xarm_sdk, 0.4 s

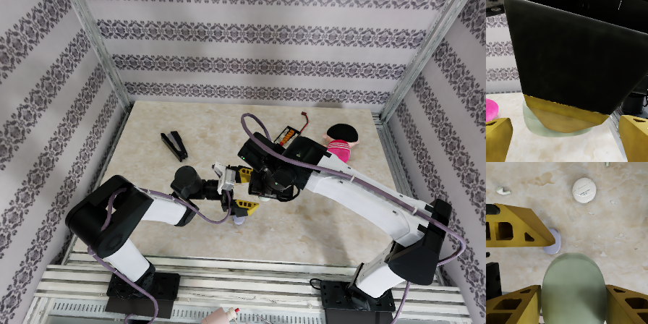R 214 -31 229, 30 13 -94, -5 -99 -15, 41. L 214 -5 218, -4 -100 9, -100 4 -2, 74. Camera -122 17 837, 57 2 -82, 5 -100 1
right.set_servo_cartesian([214.1, -30.9, 229.0, -170.8, -16.9, -5.3])
right.set_gripper_position(379)
left.set_servo_cartesian([213.9, -5.1, 218.4, -10.6, -84.8, 98.6])
left.set_gripper_position(675)

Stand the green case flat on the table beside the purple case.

right.set_servo_cartesian([216.3, -47.4, 195.0, -173.1, -17.1, -3.5])
right.set_gripper_position(329)
left.set_servo_cartesian([229.0, 54.0, 222.9, -6.2, -84.4, 102.7])
left.set_gripper_position(674)
